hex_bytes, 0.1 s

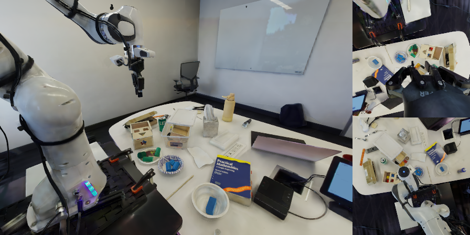R -191 200 689, -5 100 0, -47 -2 88, 42. Camera 631, -1 44 90, 100 2 0

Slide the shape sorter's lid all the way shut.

80580B90C8097EE99F84E
